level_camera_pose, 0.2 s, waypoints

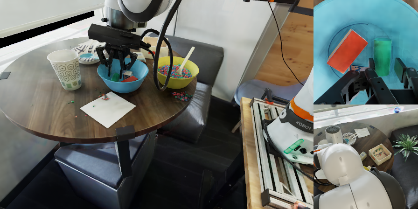R -124 319 523, -13 99 -4, -99 -13 3, 36. Camera 359, 6 65 76, 100 -9 0
R469580381487599496401487503036

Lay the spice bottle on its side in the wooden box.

R470570382487599496401487503036
